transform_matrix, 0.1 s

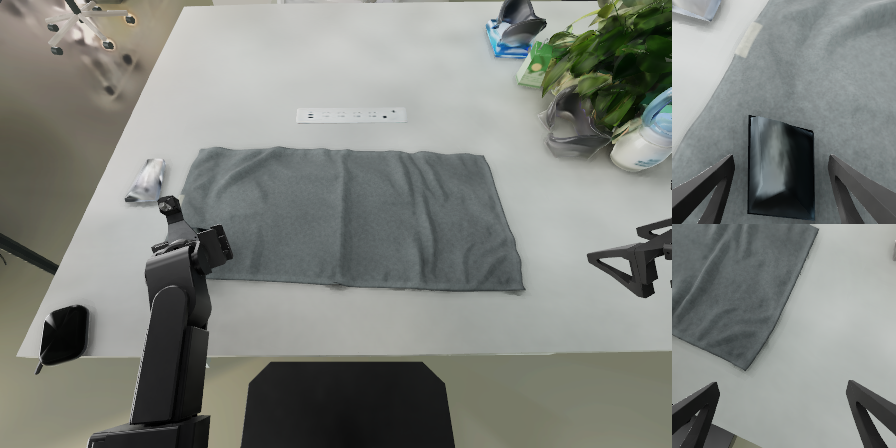R 402 -387 162, 52 24 -82, 42 -91 0, 99. L 473 299 19, 61 23 -76, 36 -93 0, 74. Base. Camera 215 27 557, 49 1 -87, 0 -100 -1
right matrix: 0.741 0.419 0.524 0.402 0.344 -0.908 0.239 -0.387 0.576 0.003 -0.817 0.162; gripper: 0.099
left matrix: 0.708 0.358 0.609 0.473 0.272 -0.934 0.233 0.299 0.652 0.001 -0.758 0.019; gripper: 0.074
base: 0.000 0.000 0.000

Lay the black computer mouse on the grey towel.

right matrix: 0.742 0.419 0.524 0.402 0.343 -0.908 0.239 -0.387 0.576 0.002 -0.817 0.162
left matrix: 0.712 0.358 0.604 0.473 0.273 -0.934 0.232 0.299 0.647 -0.001 -0.762 0.017; gripper: 0.068
